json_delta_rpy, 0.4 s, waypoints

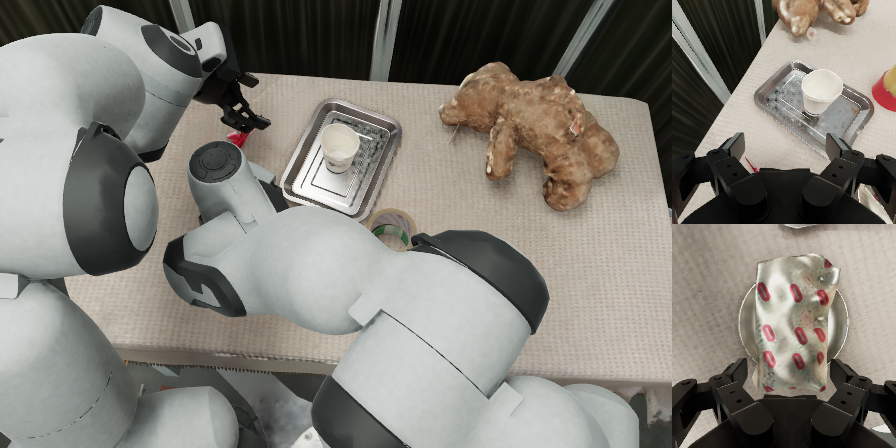R 357 206 60, 0 1 -100, -38 -92 -1, 85. L 599 203 167, 23 -60 -77, -93 -36 0, 85. Camera -5 25 1069, 39 2 -92, 9 -100 2

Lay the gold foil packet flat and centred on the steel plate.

{"right": {"position": {"x": -5.6, "y": -10.7, "z": 83.6}, "rotation": {"roll": -0.9, "pitch": 0.0, "yaw": -0.2}, "grip": 1.00}, "left": {"position": {"x": -0.1, "y": 0.1, "z": 0.0}}}
